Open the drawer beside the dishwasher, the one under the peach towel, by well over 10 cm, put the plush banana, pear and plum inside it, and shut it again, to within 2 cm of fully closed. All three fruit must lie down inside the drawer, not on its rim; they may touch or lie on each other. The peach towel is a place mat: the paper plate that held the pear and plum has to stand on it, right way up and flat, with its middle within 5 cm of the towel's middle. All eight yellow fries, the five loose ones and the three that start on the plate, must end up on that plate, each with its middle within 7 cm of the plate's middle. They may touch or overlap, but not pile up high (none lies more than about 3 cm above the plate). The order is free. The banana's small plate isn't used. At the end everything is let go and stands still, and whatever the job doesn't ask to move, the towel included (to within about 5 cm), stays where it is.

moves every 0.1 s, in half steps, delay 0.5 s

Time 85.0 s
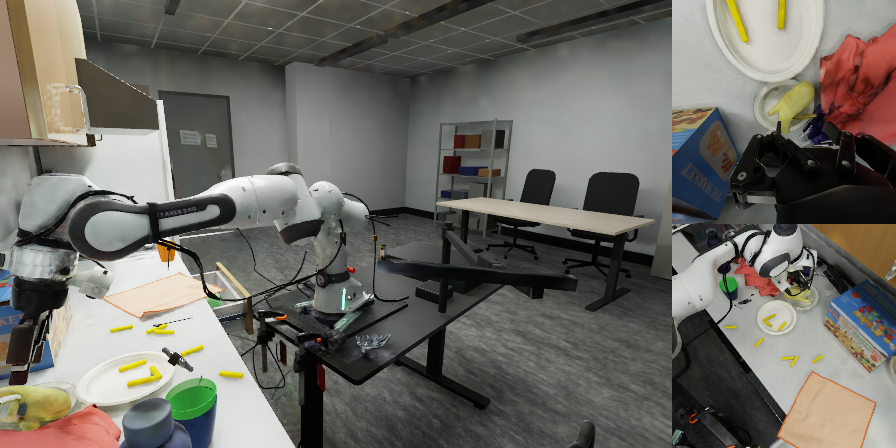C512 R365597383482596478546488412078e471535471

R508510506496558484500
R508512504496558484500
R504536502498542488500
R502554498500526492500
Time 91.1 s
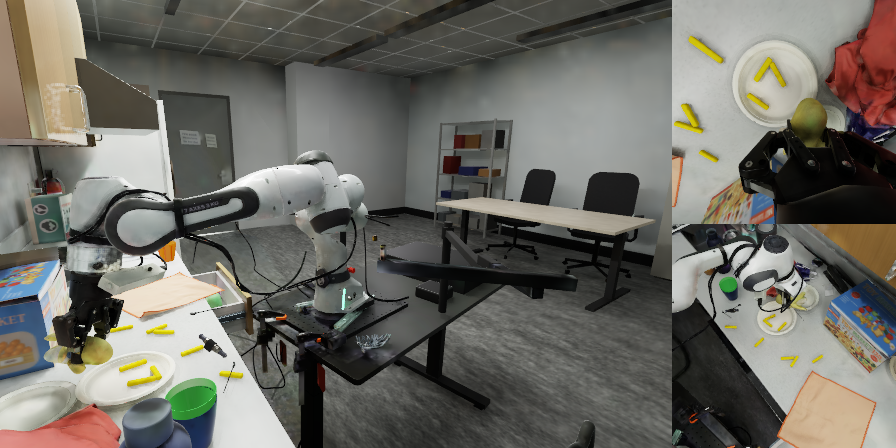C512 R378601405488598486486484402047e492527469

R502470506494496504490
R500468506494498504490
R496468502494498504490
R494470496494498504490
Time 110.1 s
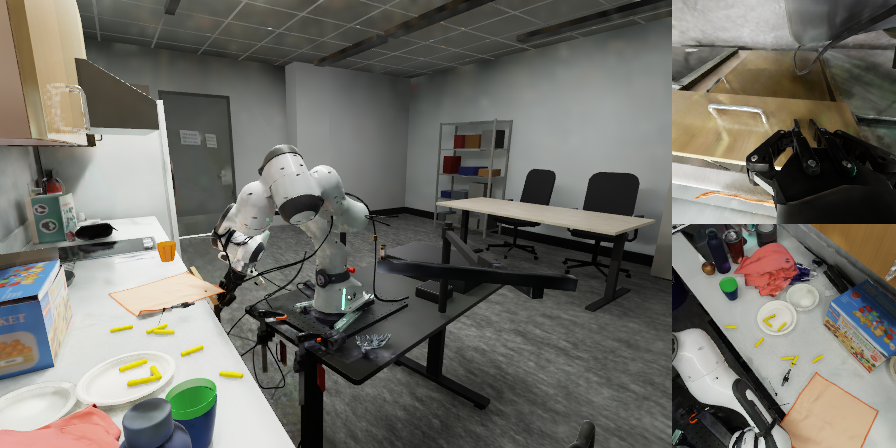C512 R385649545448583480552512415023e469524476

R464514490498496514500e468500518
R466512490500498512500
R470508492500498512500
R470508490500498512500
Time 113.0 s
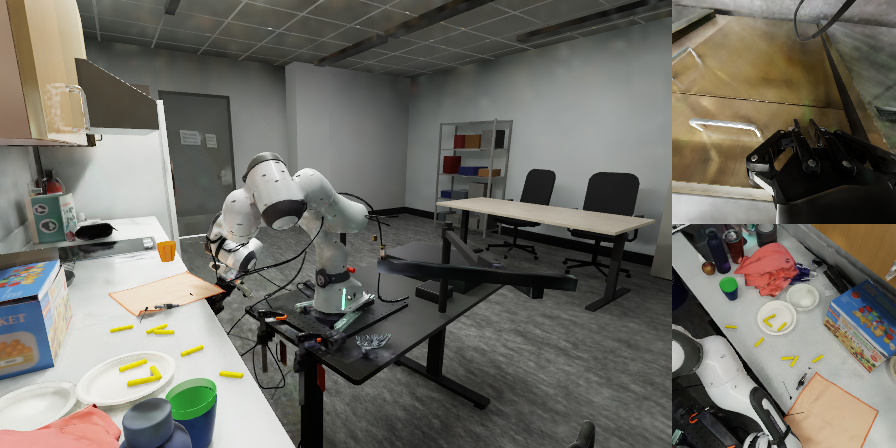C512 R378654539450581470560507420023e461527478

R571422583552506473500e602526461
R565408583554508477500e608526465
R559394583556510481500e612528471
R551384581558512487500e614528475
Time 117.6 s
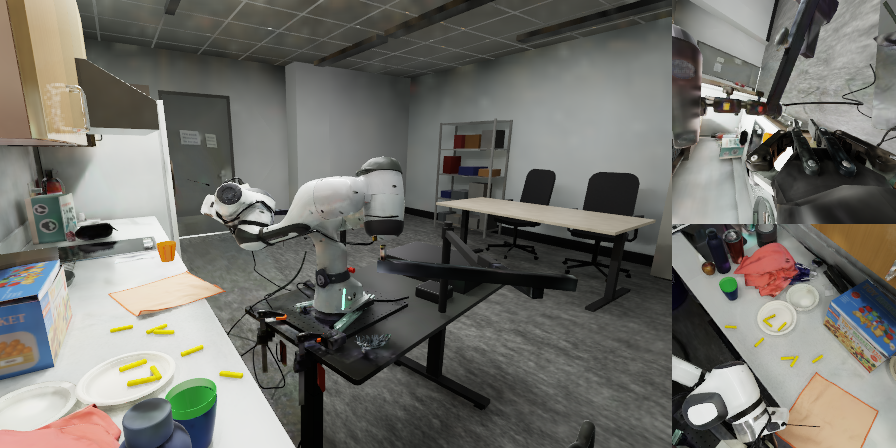C512 R400573566472546584550582472023e531531475

R438560327502454502500e476434528
R450566315498450500500e476434530
R462572306494448498500e474432532
R479574298490448496500e472434534
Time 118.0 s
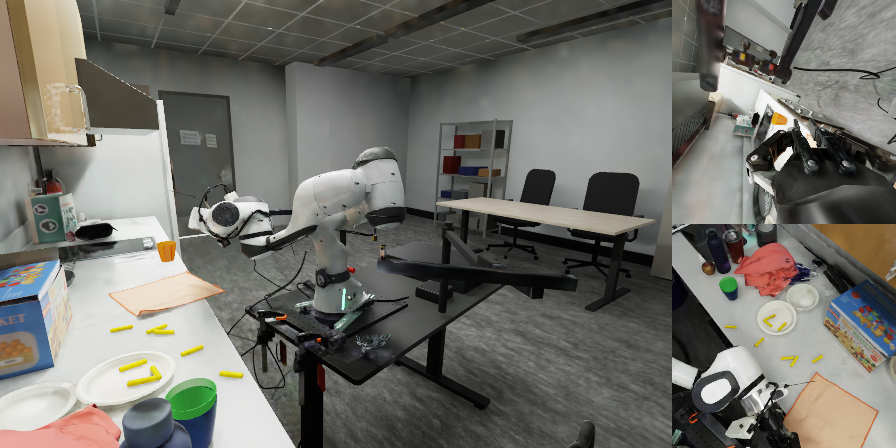C512 R388574550457534584551585492023e530524478

R495574290484446496500e468434534
R511572288480446494500e466434536
R527568290478448490500e466436536
R543564295476450488500e462438536
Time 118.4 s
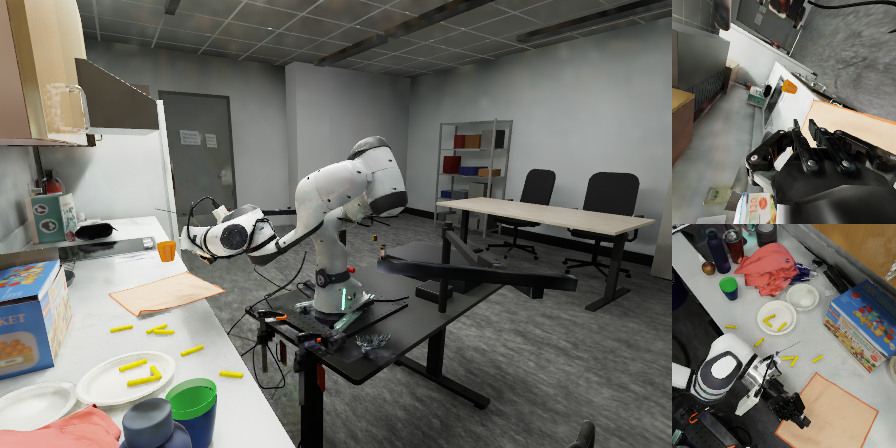C512 R379581524434529570548587510023e529517481

R556558301476450486500e462440536
R566550309476452484500e460442537
R576542321476454484500e460444535
R582532333476458482500e460448535
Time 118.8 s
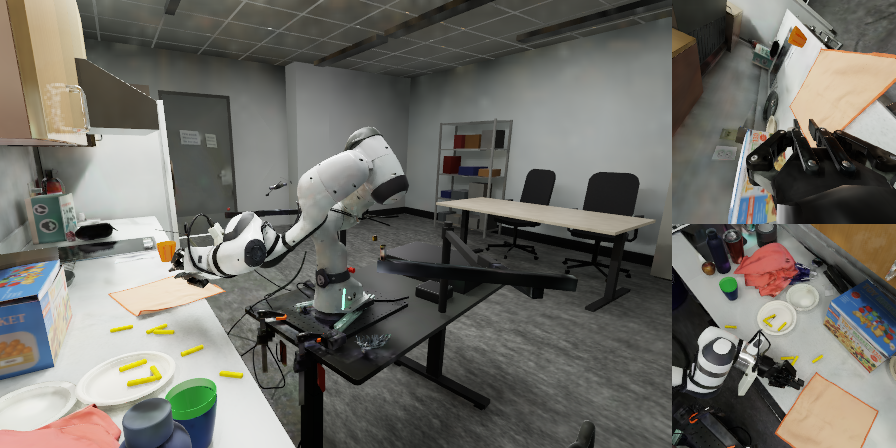C512 R379593488415534540544587520023e527509486

R584524347476460482500e460452535
R586516361478464482500e462456534
R582510377480468484500e462460532
R577504391482470486500e466464528
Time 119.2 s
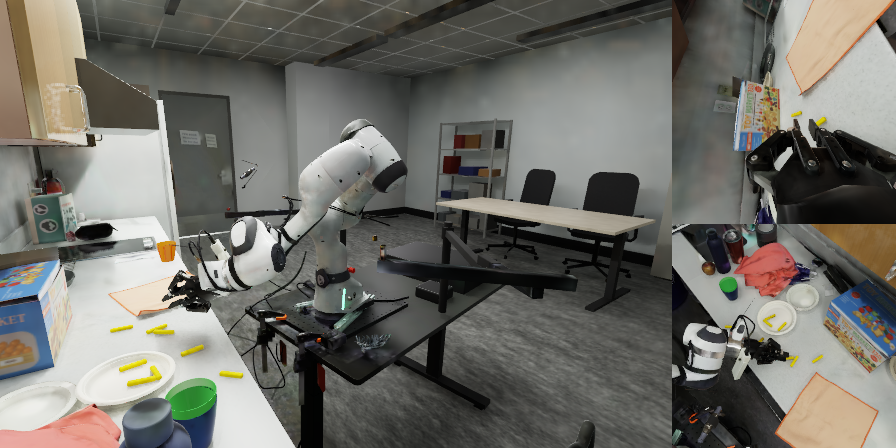C512 R389602459411544510545587522023e524503490

R571500405486474486500e468468526
R561496419488478488500e470472522
R549494433490482492500e474476518
R537494448492486494500e476482514
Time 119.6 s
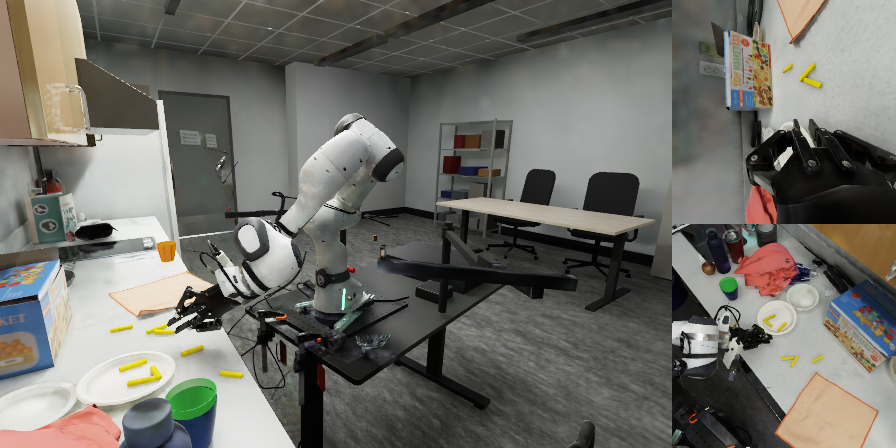C512 R403607438416552487549584521023e522498495

R522494462494490498500e480486510
R510492474496494500500e484490506
R502492482
R498494486
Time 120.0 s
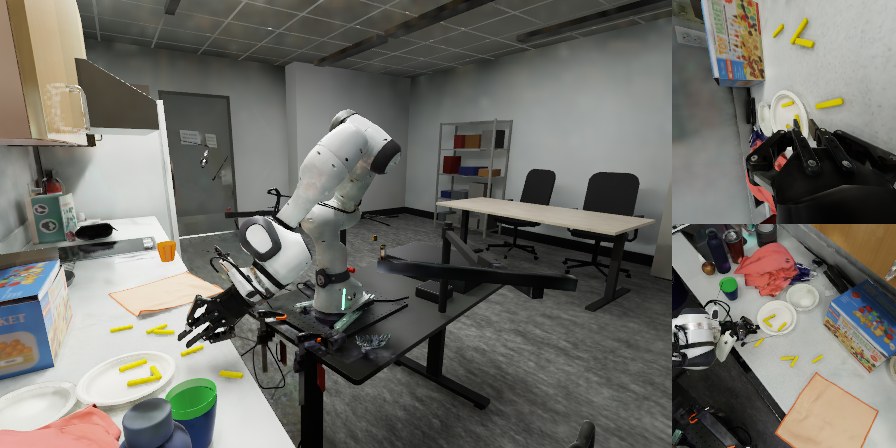C512 R414608426423557473553582522023e519495498

R496494486
R496494488
R496494488
R494494488
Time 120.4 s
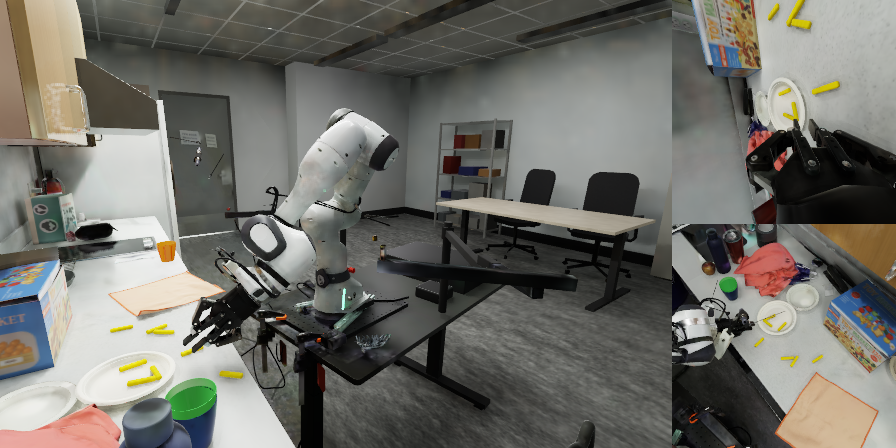C512 R417608423425558469554581522023e518493499

R492496492
R492496496
R492498500
R496500502
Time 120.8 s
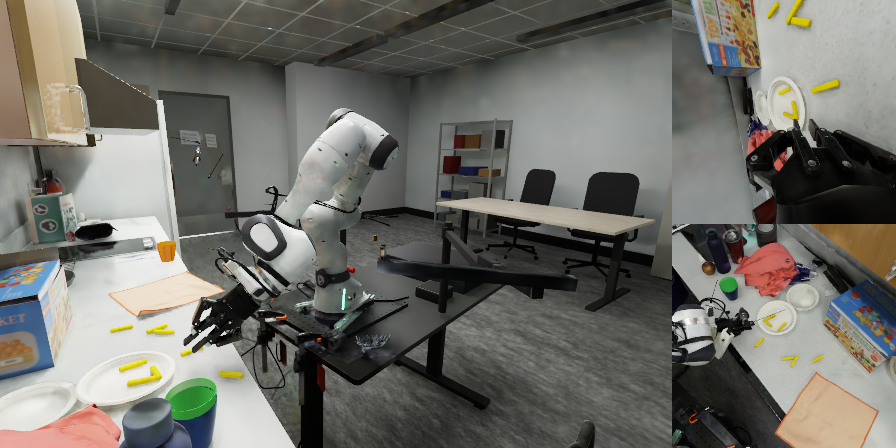C512 R417607422425558469554581522023e518493499

hold
hold
hold
hold
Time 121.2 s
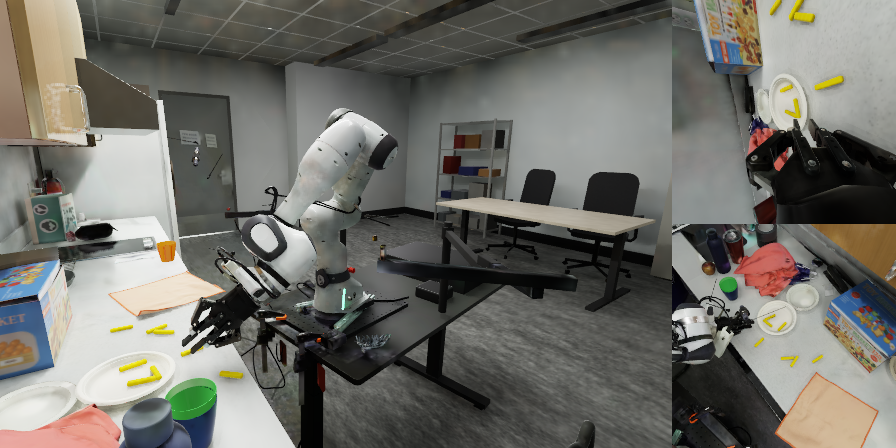C512 R417607421424557468553582521023e517493499

R494516500
R488532498
R482546496
R476554494
R474548492
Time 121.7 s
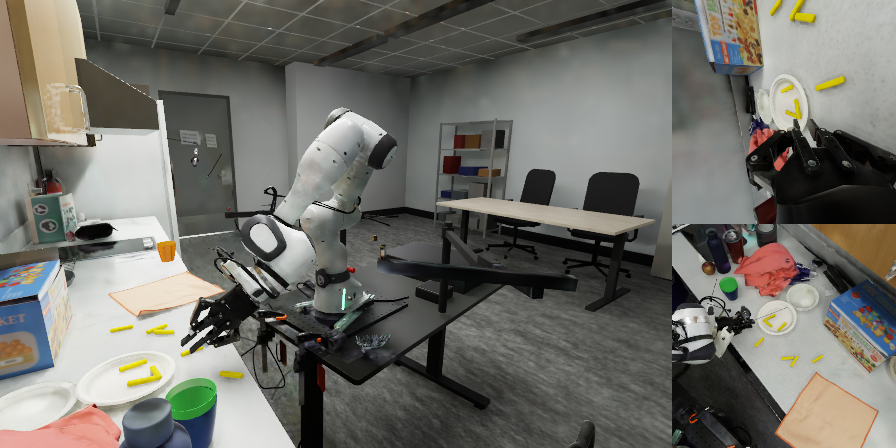C512 R417607421424557468553582522023e516493499

R472542492
R470534490
R468530488
R468524488
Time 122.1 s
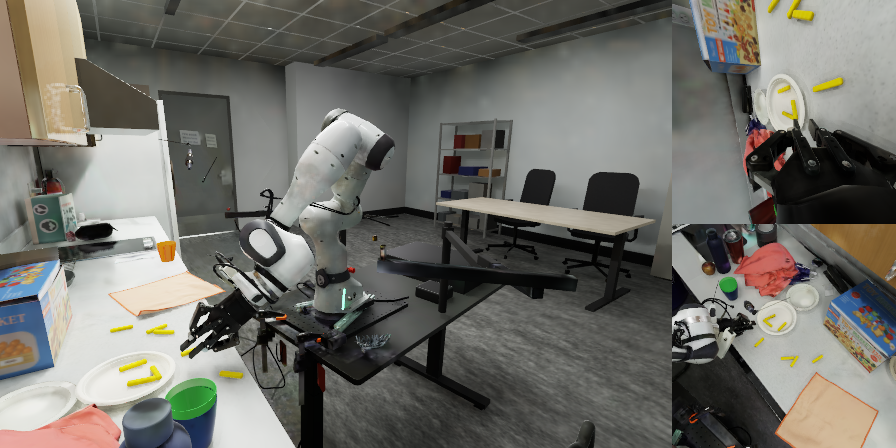C512 R416611421425558468553582523023e514494497

R468522490
R472520492
R482522498
R486522498
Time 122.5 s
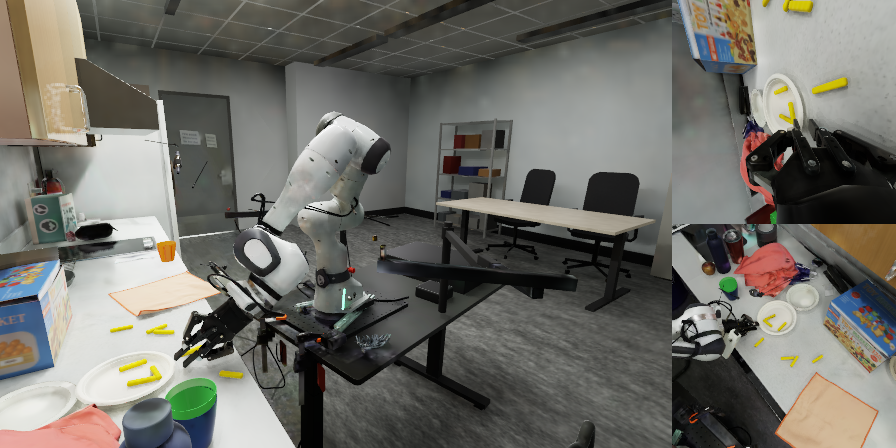C512 R412615420425558468553582523023e511496493

R486524500
R484524498
R482526498
R488526500
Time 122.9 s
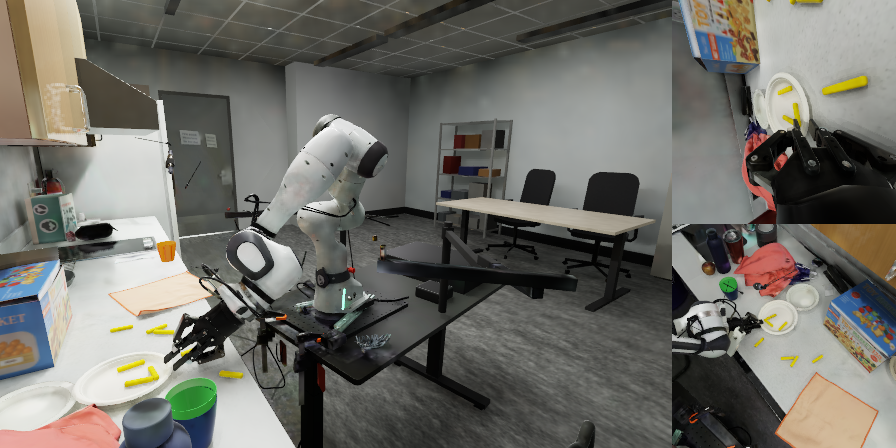C512 R408615417424556467552583522023e509498490

R494526502
R500526504
R502528506
R504528506
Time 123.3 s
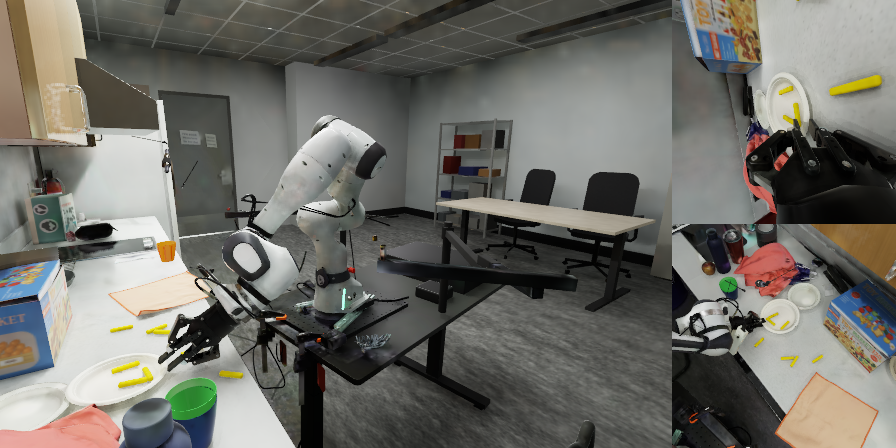C512 R405614416424556467551583522023e508499489

R500524506
R500516504
R498508500
R500508504
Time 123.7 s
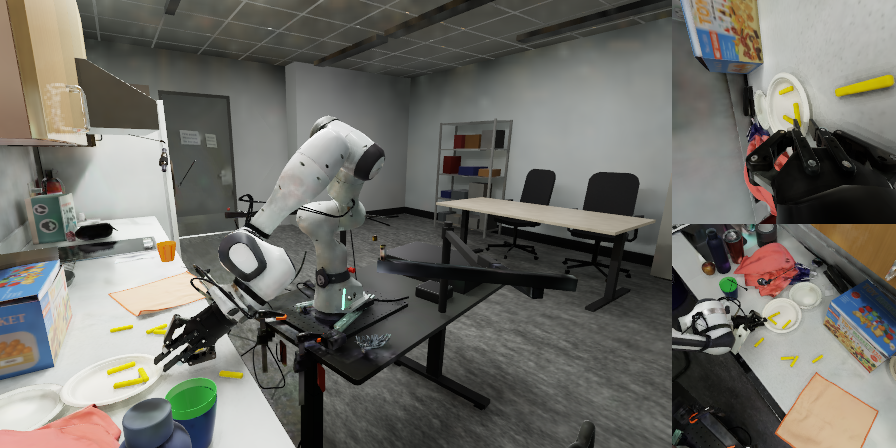C512 R404614416424556467551583522023e507500488

R502508508
R504508508
R504508510
R504508510
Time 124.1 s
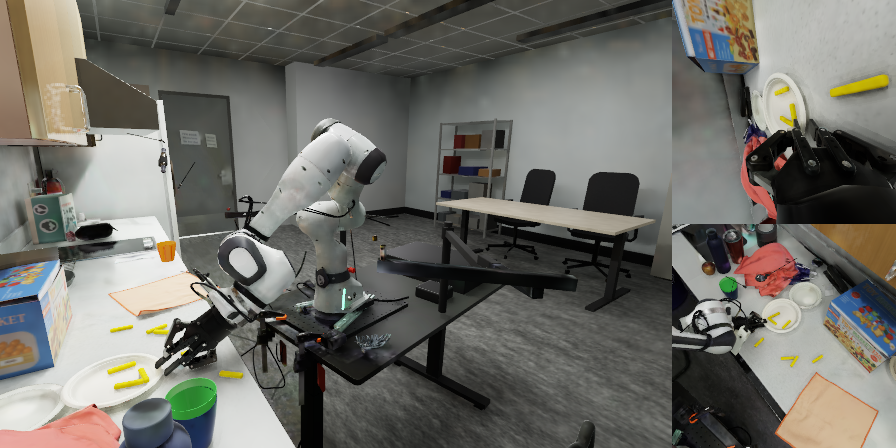C512 R404617416424557468552582522023e508502486

R504508510502500498477
R504508510502500498477
R502506508502500498480
R500498504500500500489
R502498504500500500492
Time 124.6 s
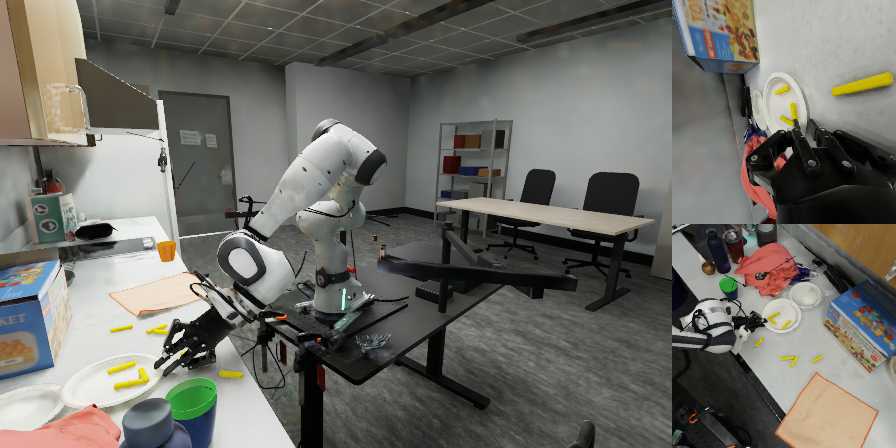C512 R404617415424556468552583522023e508502486

R502498504500500500492
R502498504500500500492
R502498504
R502498504
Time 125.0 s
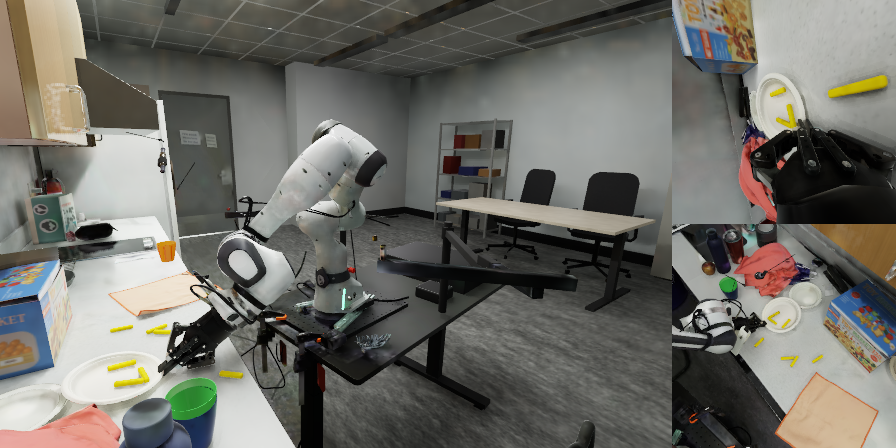C512 R404618416425557468553582522008e508503485

R502498504
R502498504
R502486504498500504492
R502476504496502510492
R500462504492502520492
R502452504488500528493
R504444500484500536494
R506436498482500540494
R506446498486500530495
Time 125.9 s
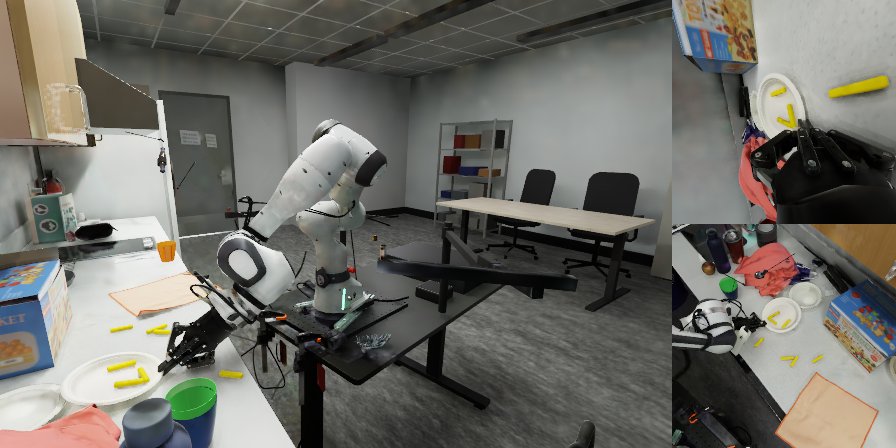C512 R404617416424557468552582522007e509503486

R504460498490500520495
R498470498494500512496
R492474498496502508496
R492476498496500506496
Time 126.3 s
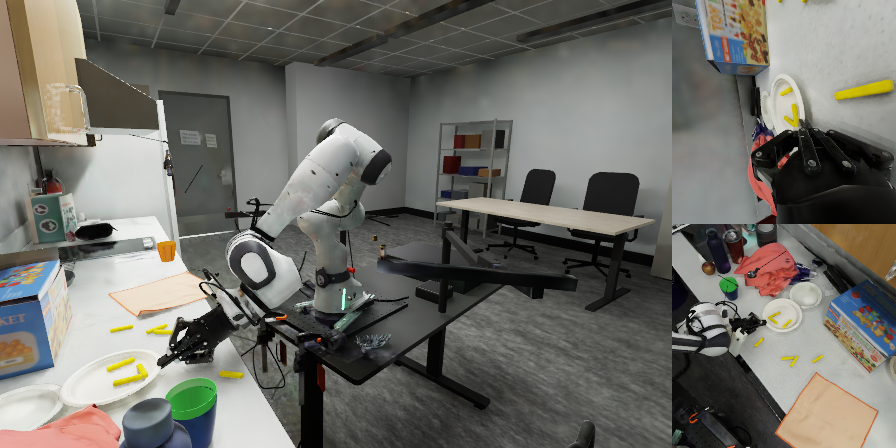C512 R403613417418546466542589518005e512502487

R494476496496500506496
R498482496496500506496
R502488496
R502494498
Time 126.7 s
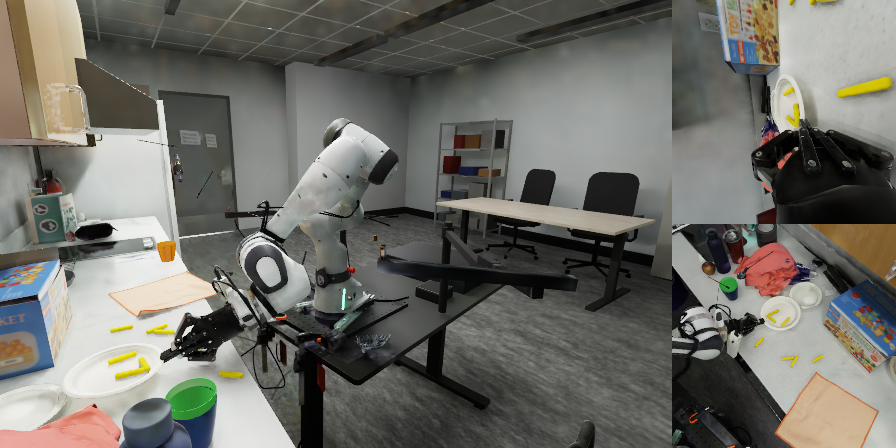C512 R405610417415537464534593515004e516502488

hold
hold
hold
hold
